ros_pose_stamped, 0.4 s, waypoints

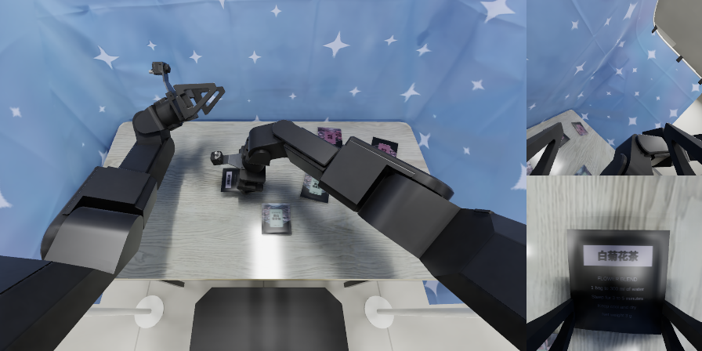R 540 73 25, -1 26 -96, 100 1 0, 76. L 644 130 252, 29 -90 31, -73 0 68, 99. Base. Camera 217 23 610, 50 0 -87, 0 -100 0
right_pose: {position: {x: 0.5402, y: 0.0726, z: 0.0250}, orientation: {x: -0.698, y: -0.703, z: -0.092, w: 0.096}}
right_gripper: {position: 0.0756}
left_pose: {position: {x: 0.6438, y: 0.1302, z: 0.2520}, orientation: {x: 0.572, y: -0.133, z: 0.416, w: 0.695}}
left_gripper: {position: 0.0992}
base: {forward: 0.0000, left: 0.0000, turn_left: 0.000}

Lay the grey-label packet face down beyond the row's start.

right_pose: {position: {x: 0.5393, y: 0.0722, z: 0.0170}, orientation: {x: -0.698, y: -0.704, z: -0.091, w: 0.096}}
right_gripper: {position: 0.0876}
left_pose: {position: {x: 0.6438, y: 0.1301, z: 0.2520}, orientation: {x: 0.571, y: -0.133, z: 0.416, w: 0.695}}
left_gripper: {position: 0.1000}
